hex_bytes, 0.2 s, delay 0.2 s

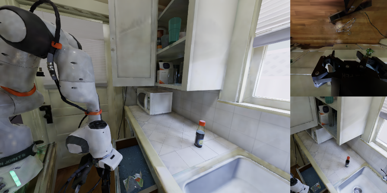R -177 529 361, 5 100 3, -34 -1 94, 88. Camera 415, 0 19 98, 100 -1 0

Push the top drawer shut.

69A7FB80F80976B806000
